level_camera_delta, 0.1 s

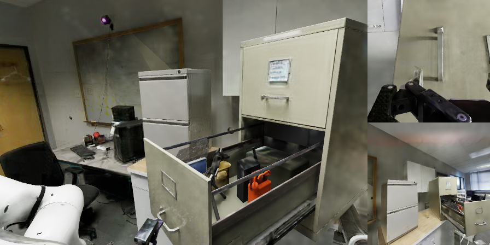R -77 387 399, 30 11 95, 11 -99 8, 88. Camera 627, -1 23 97, 100 5 0

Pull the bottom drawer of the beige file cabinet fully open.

R494486495502498499501
